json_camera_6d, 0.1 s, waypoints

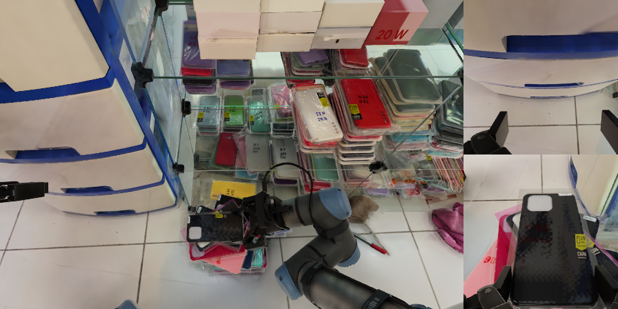R 6 211 768, -80 32 51, -3 -87 50, 80. L -415 68 525, 0 3 100, 100 -4 1, 88. Camera 916, 0 -50 -87
{"right": {"position": [0.006, 0.211, 0.768], "rotation": [-0.600, -0.382, -0.703, -0.034, -0.866, 0.499], "gripper": 0.080}, "left": {"position": [-0.415, 0.068, 0.525], "rotation": [-0.043, -0.999, 0.033, 0.999, -0.043, 0.006], "gripper": 0.088}}

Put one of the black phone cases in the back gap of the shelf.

{"right": {"position": [0.006, 0.203, 0.755], "rotation": [-0.601, -0.387, -0.699, -0.024, -0.865, 0.500], "gripper": 0.070}, "left": {"position": [-0.415, 0.068, 0.525], "rotation": [-0.043, -0.999, 0.033, 0.999, -0.043, 0.006], "gripper": 0.088}}
